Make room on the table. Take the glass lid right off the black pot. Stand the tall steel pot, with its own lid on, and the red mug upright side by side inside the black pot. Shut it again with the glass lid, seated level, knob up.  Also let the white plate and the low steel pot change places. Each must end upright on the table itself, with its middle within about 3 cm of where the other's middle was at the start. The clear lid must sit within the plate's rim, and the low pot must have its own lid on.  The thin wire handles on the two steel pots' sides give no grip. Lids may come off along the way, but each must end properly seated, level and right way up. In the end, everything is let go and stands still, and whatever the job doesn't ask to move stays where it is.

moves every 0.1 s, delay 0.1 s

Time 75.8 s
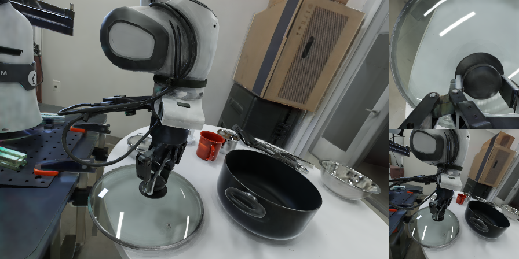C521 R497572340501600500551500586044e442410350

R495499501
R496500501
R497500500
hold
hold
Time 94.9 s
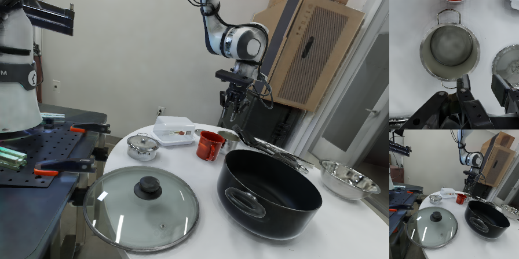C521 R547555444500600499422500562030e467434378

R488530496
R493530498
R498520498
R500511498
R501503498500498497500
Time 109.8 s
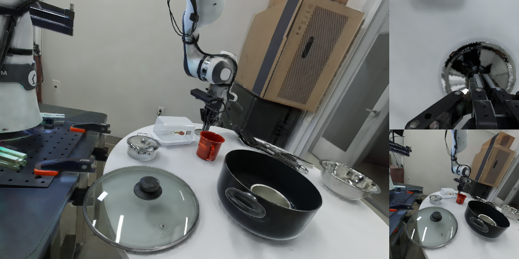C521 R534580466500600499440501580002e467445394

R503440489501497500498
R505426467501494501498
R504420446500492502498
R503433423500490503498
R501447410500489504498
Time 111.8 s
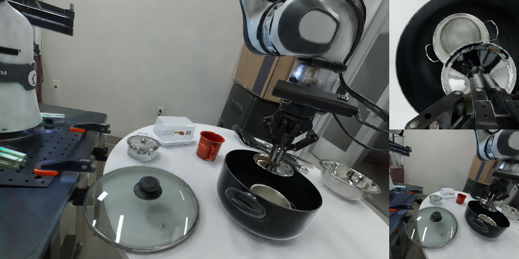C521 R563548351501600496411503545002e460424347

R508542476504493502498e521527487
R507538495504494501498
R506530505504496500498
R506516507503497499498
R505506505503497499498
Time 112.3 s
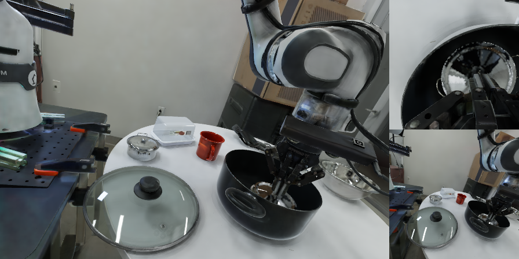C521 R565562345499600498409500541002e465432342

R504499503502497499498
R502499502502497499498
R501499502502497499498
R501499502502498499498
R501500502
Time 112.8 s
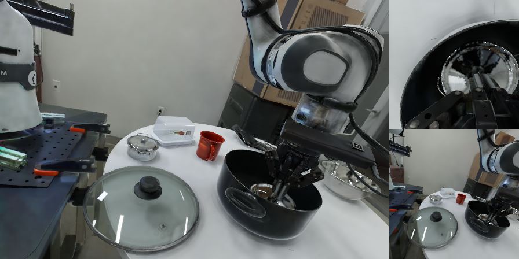C521 R565562345500600498408500540002e466432342

R500500502
R500500502
hold
hold
hold
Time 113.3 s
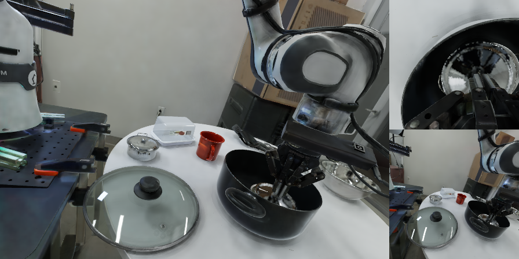C521 R566562345500600500408500539002e466432342

hold
R497500501
R496500501
R496500501
R496500501
R496500501
R496500501
R496499500
R497499500
R497498499
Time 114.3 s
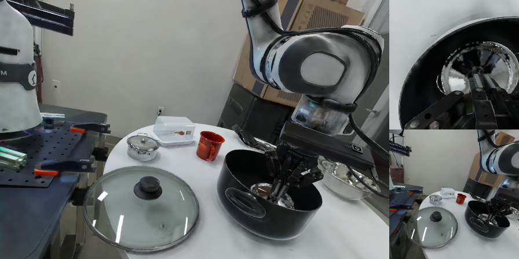C521 R565562346500600500408500539002e466432342

R498497499
R499497499
R499497499
R499497499
R499498499
hold
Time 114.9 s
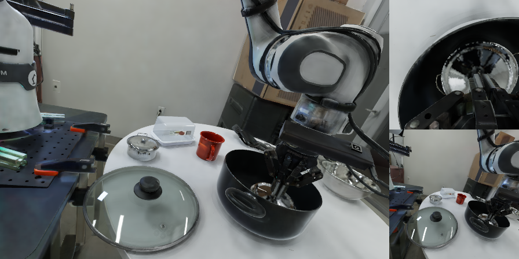C521 R565562346500600500408500539002e466432342

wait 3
R499502501
R498504502501500501498
R498505503
R499505503
R500504502
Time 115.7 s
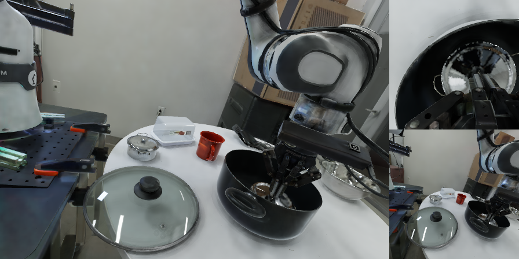C521 R564562346499600500408499539002e465432342

R501503502
R501503502501500500523
R501502502501500500523
R501502502501500500520
R502502502501500500511
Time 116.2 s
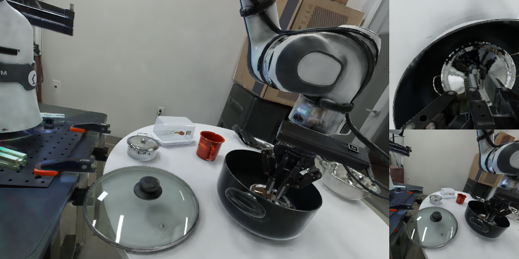C521 R564562346499600500408499539023e465432342

R502493501
R502485501
R498477510500501500505
R493471518500502500505
R481470541499506501505
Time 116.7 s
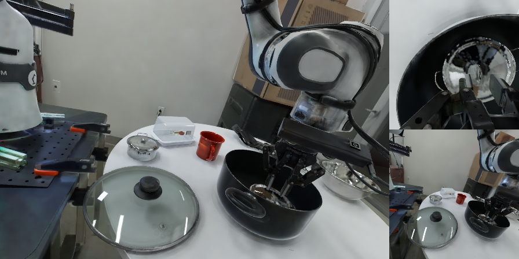C521 R565558349501600502409500540030e463429344

R470471560499511502500
R461474576498515502500
R457476583498518502500
R456478584497520501500
R457480581497521500500
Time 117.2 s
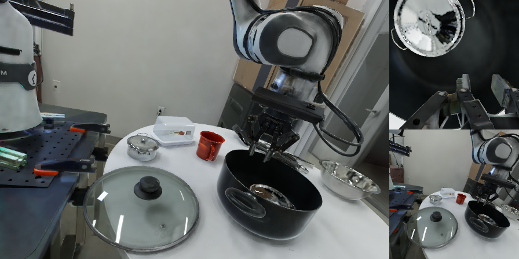C521 R555552376499600502416498555030e458422353

R460483575498520500500
R463485569498518499500
R471492552498514499500
R479497538498510499500
R488514519499506499500
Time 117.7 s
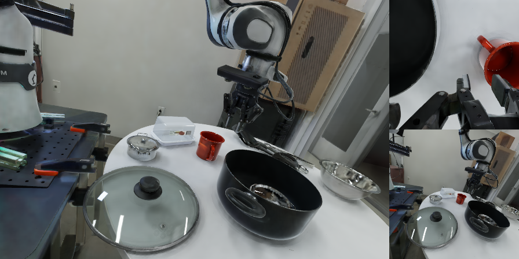C521 R541549405498600501429498570030e454417363

R495528505499504499500
R499533497498503499500
R503534495498502499500
R505524497498501498500
R506514499497500498500
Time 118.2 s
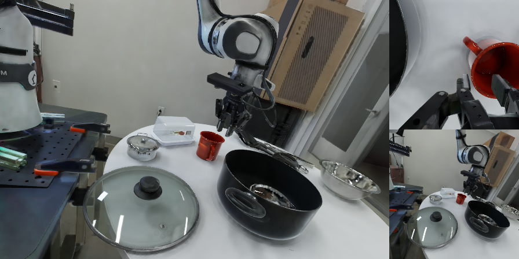C521 R539558405498600503431496573030e456419365

R506505499497500498500
R506501499497499498500
R506500499497499498500
R506500499497499498500
R506500499497500498500
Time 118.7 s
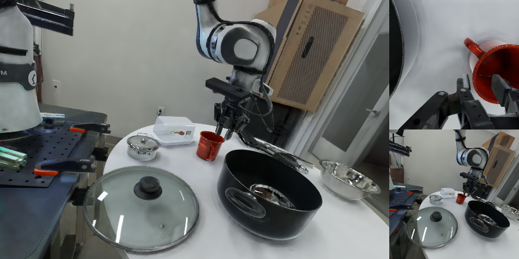C521 R539559405499600501431498572030e457420365

R505500500
R504500500
R502500500
hold
hold
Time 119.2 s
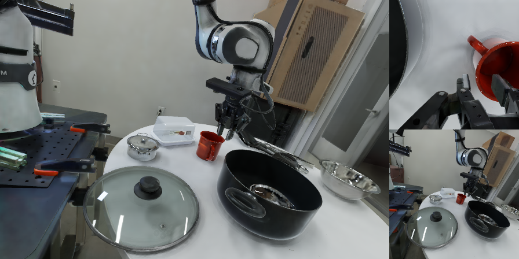C521 R540559405501600500431500572030e457421366

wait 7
R500511501500498501500
R500521501500497501500
R501527502501497501500
R502529502501497500500
R503521502
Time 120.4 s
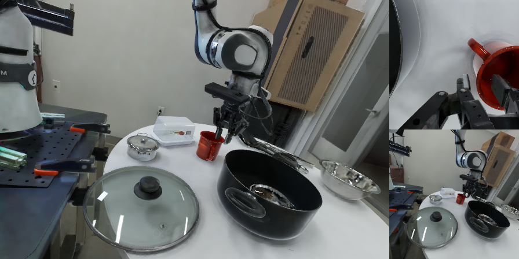C521 R540566405499600500429499571030e460423366

R503512501
R503504501500499499470
R503500501500499499470
R503499501500499499474
R502499500500499499483
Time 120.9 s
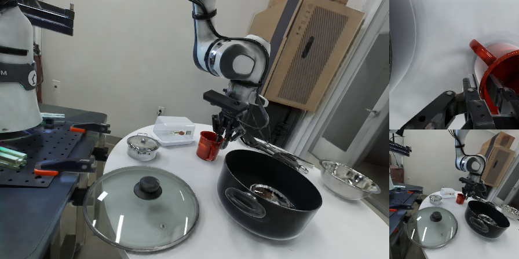C521 R540568405499600500429499570007e462426366

R501500500500499499493
R500501499500499500495
R499491499500500500495
R499481498500500500495
R501456493500510500495
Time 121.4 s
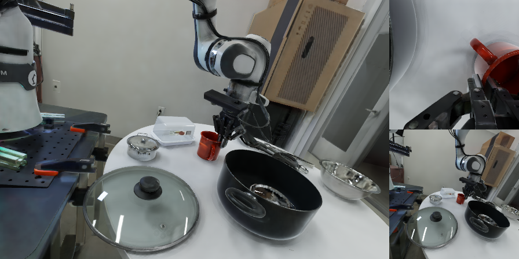C521 R542567406500600500429500571005e460423366

R502433488500519500495
R505416472500532501495
R508408458500541502495
R511415445501548502495
R513426437502552503495
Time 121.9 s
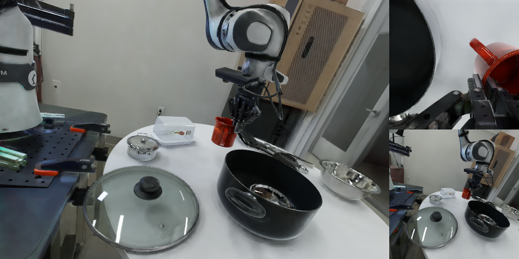C521 R549540393503600499465502594005e451416364

R514438437502553503495
R515446439503554503495
R513455451503547503495
R511462461503540503495
R506487475504534503495
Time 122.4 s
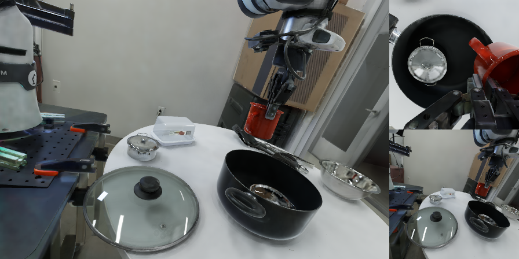C521 R557523370503600497519502598005e446412360

R503509484504531503495
R500544492504534503495
R501571496504539503495
R502589500504535502495
R500597503504530501495
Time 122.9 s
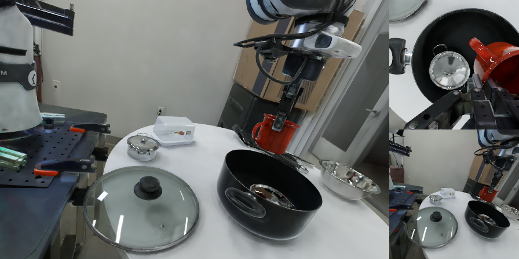C521 R559540363501600497561502580005e453417359

R498584505503520501495
R498568505503512501495
R498545505503507501495
R500528505503505500495
R501512504502504500495
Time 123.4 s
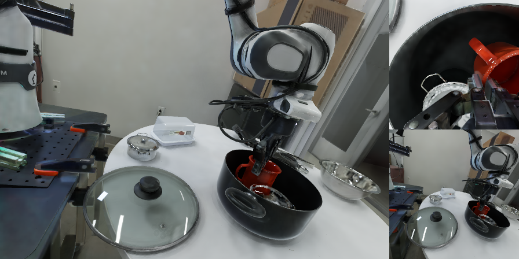C521 R558563363500600498569501572005e463426359

R502503505502503500495
R502499505502503501495
R501498505502503501495
R500499504502503501495
R499499504502503501495
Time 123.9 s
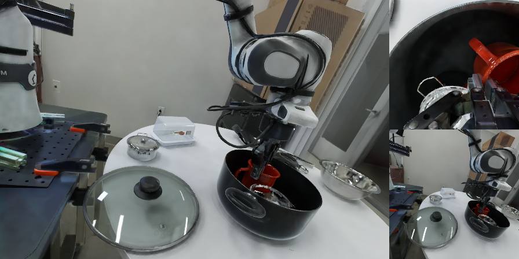C521 R559564363501600498570501572005e464428360

R499500504502502501495
R499500503
R499500503
R498500502
R498500502
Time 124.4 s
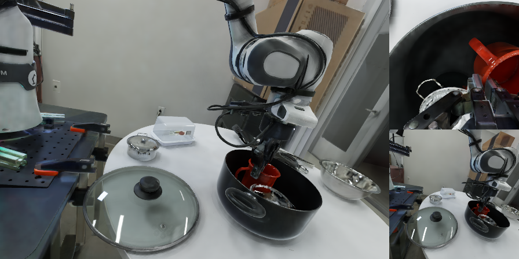C521 R558564364500600500571500570005e464428360

hold
hold
hold
hold
hold
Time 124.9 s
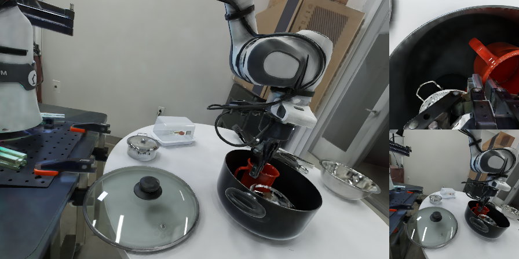C521 R558564364500600500571500570005e465428360

hold
R500501496500501500495
R499502493
R499503493
R498503494500501501495
R499503495
R499501497
R500500498500500500515
R501500498500500500515
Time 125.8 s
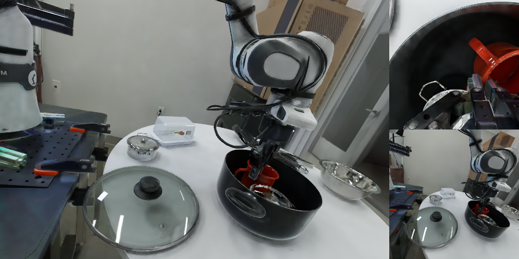C521 R558565363499600500572501570006e465428359

R500500498500500500514
R500500498500500500505
R499491498
R499481498
R493467495500500500540
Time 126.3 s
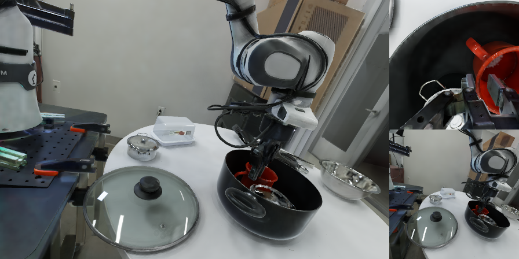C521 R558563363499600500572501569021e463426359

R485455493500499500540
R458456485500499500540
R432463477500499500533
R407478471500499500524
R394489467500499499515
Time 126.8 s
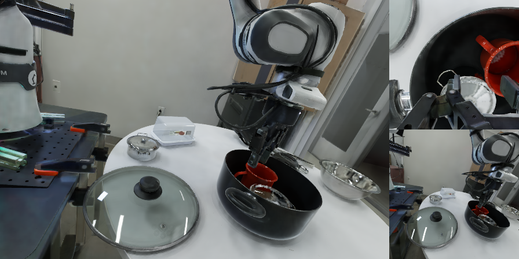C521 R545552356497600500572502569062e452417357

R390497467500499498506
R389501467500499497500
R394503470500498497500
R399504472500498496500
R416504478500498496500
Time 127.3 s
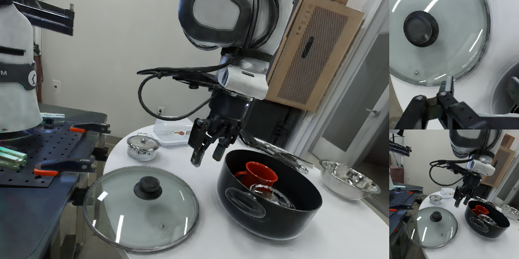C521 R510556343496600500572503569065e436407355

R431505483500499496500
R456516491500499496500
R475528497500498496500
R487532500500498496500
R493533501500498497500
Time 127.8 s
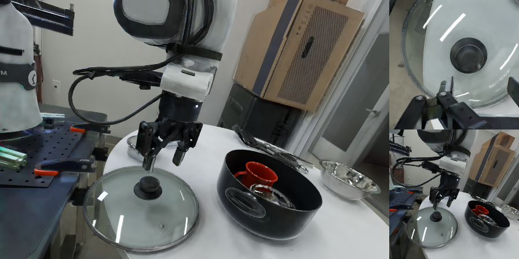C521 R497563340498600501572501570065e433405353

R496524500
R497515500
R499506499
R501501498
R502499498
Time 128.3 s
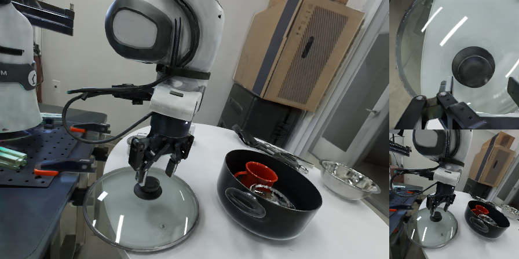C521 R496568340498600501572501570065e438408352

R501499498
hold
R498500499
R497501500
R496501501
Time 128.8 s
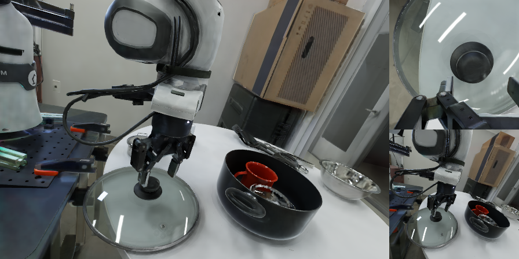C521 R497568340500600501571500570065e438408352

R497501501
R498500501
hold
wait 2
R496505502
R491510503
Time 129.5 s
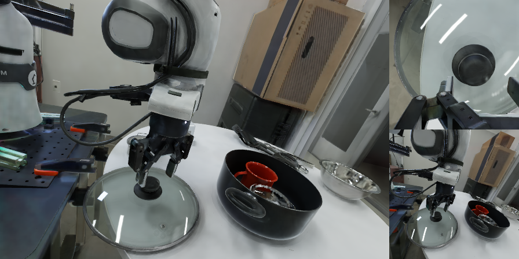C521 R495569340500600501571500571065e439408352

R491516503
R493520502
R497517501
R500512500
R502507500
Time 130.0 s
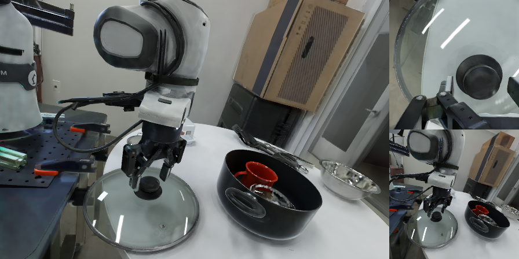C521 R493573341500600501571500571065e442410351

R504503500
R504501499499501500460
R505501499499501500460
R504502500499501500460
R503502501500500501460
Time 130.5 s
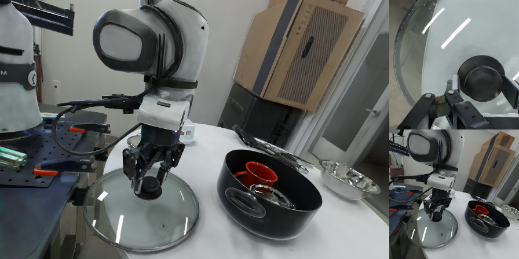C521 R493574340500600500571500571044e443410351

R501493501500501501460
R500484501500501501460
R501459501500501501460
R501434502
R503407502
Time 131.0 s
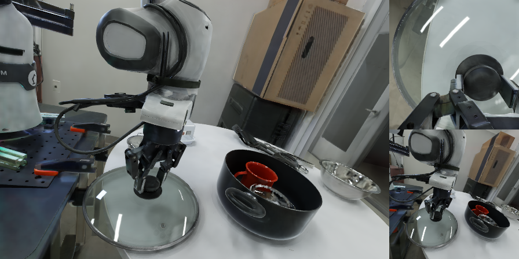C521 R494568340498600500571501571044e434407353

R503389502
R502383503
R501385503
R505404505
R510423506
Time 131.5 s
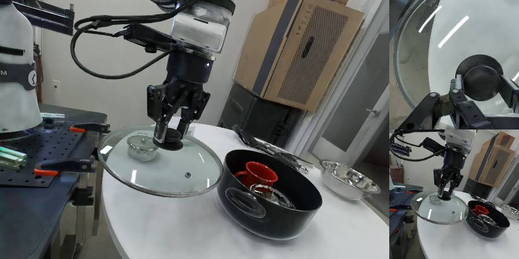C521 R498535341499600501571500571044e411400357

R524454509
R538479511
R559498515
R576510517
R590516519
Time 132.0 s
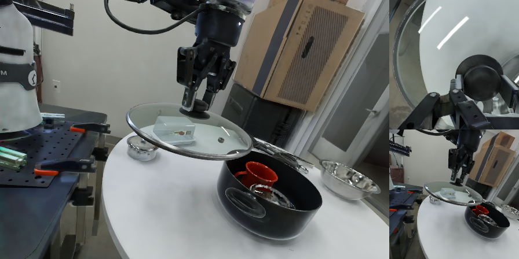C521 R514527346501600500570500571044e414401358

R599519519
R603520519
R604518518
R599517516
R594514514
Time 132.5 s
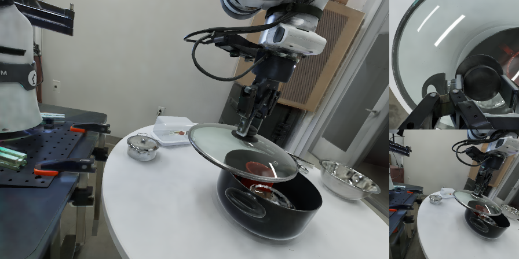C521 R548536355501600501570498571044e442411357

R575513510
R559512505
R536511500
R520509495497501501490
R510501493497501501490
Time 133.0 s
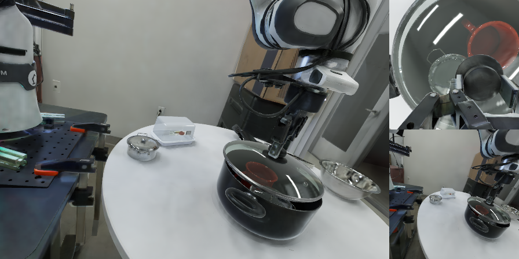C521 R564546359500600502571499571044e459422357

R506493493497501500490
R505486493
R504485493
R504485493
R503485493
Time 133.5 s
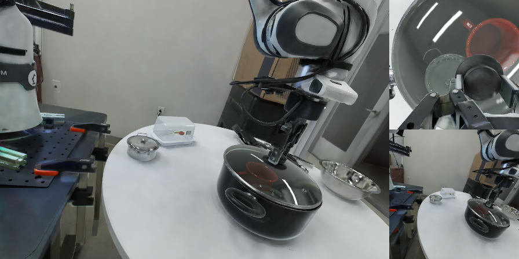C521 R565547359500600502571499570044e461423357

R502486494
R499489496
R497492497
R496495499
R496498500
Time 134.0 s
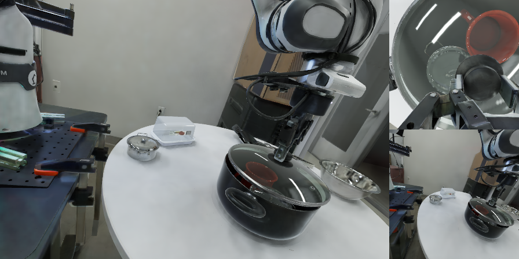C521 R566543357500600500572500570044e460423357

R497500501
R497502502
R497502501
R498502501
R498501500
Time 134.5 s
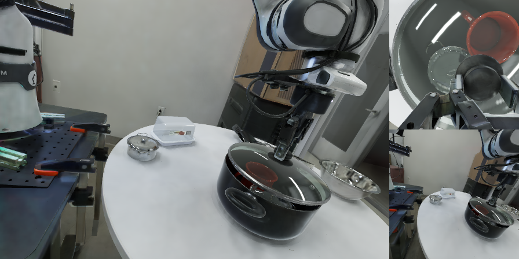C521 R566544357500600500571500570044e460423357

hold
hold
hold
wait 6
R501505501
R500509501
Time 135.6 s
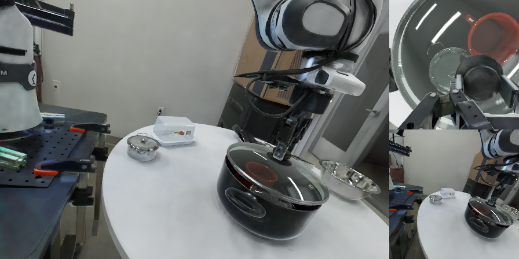C521 R565543357500600500571500570044e460422357

R500512501
R500513501
R502511501
R503508500
R505507500
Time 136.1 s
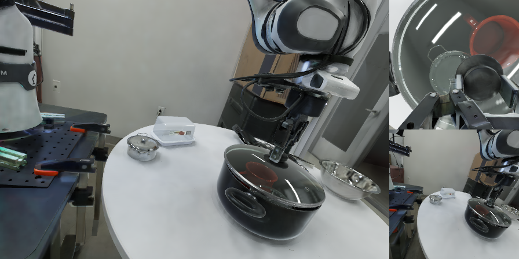C521 R564546358500600500571500570044e460422357

R505506500
R505506500
R505506500
R505505500
R505504500
R505502500
R505500500
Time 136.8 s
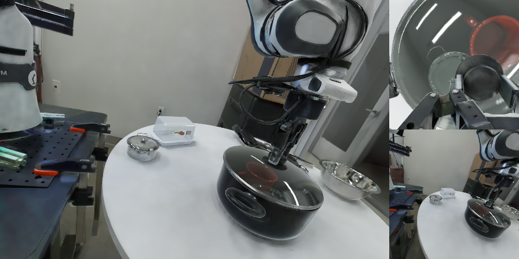C521 R564547358500600500571500570044e460423357

R504500500
R502500500
hold
hold
hold
